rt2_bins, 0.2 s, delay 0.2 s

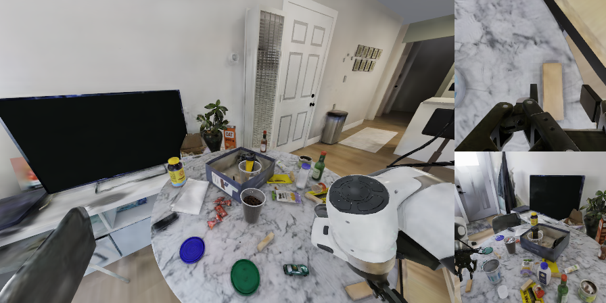R 220 160 63, -28 -35 -89, -81 59 2, 50. Camera 330 533 530, 65 -61 -44, -69 -72 -3

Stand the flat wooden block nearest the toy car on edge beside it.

0 127 127 123 126 130 129 112
